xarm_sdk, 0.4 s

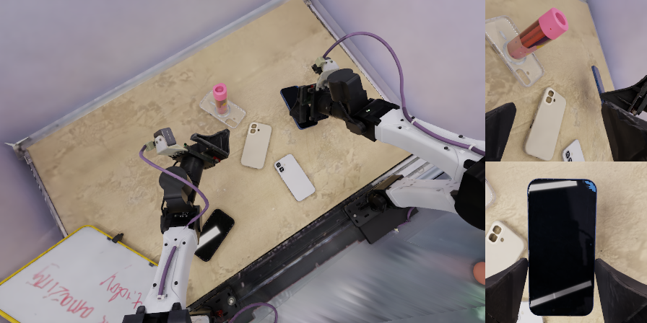R 351 -262 90, 69 9 -72, -18 -94 -29, 71. L 397 20 163, 71 -66 -25, -30 -59 75, 90. Camera 185 62 837, 17 -11 -98, -54 -84 0
right.set_servo_cartesian([351.4, -262.4, 90.5, -157.9, -39.1, -25.2])
right.set_gripper_position(673)
left.set_servo_cartesian([396.7, 20.0, 163.2, 108.3, -38.1, 35.2])
left.set_gripper_position(844)

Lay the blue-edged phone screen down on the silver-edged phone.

right.set_servo_cartesian([337.5, -186.0, 139.1, -131.8, -30.2, -38.3])
right.set_gripper_position(545)
left.set_servo_cartesian([367.5, 40.4, 185.5, 97.9, -17.8, 35.0])
left.set_gripper_position(846)
